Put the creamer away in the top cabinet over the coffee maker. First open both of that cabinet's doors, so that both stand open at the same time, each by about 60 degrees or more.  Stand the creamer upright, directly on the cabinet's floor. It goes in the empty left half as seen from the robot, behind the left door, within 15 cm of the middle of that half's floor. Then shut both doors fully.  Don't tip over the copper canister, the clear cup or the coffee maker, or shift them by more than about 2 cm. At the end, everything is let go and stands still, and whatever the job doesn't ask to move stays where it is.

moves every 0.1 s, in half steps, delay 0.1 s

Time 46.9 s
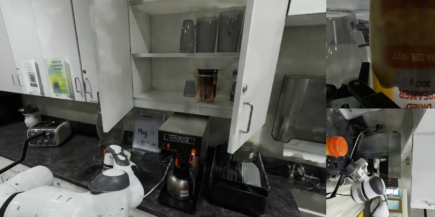C518 R403672502437526574424500435075e459614351

R497500498500498500460
R497500498500498500460
R497500498
R497500498
R497500498
R497500498
R500484493
R506468489
R527446468499502502490
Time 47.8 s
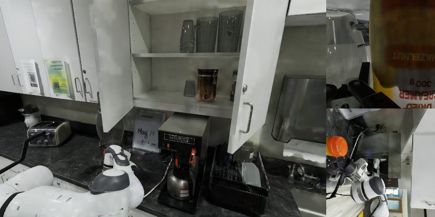C518 R403672502437526573424500435075e458613350

R548428451499504502490
R561428433497506500490
R564436423494508501490
R559444419493508500490
R535462441492506501490
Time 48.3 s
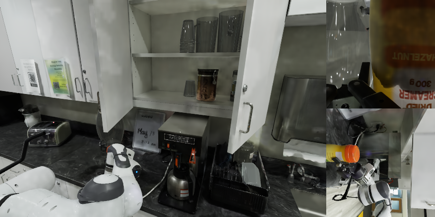C518 R413662494440523577422503438075e457609338

R531462446492506501490
R533462447490506503490
R542454442490508503490
R534464453490506503490
R546452437492510504490
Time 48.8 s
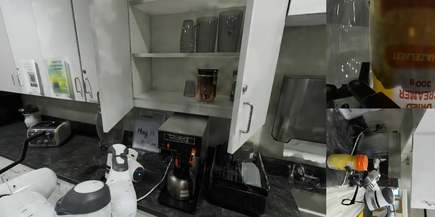C518 R421656484444523579419503442075e452603324

R554440426492514504490
R566420414492518504490
R572406406492520504490
R568398408490522503490
R562394416490522503490
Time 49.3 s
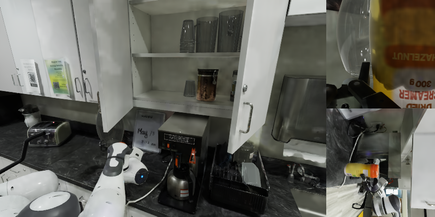C518 R434642470452523585413503450075e441595308

R555388431490520503490
R553384445491518505490
R552380459491516505490
R553376470492516507490
R556372483492514507490
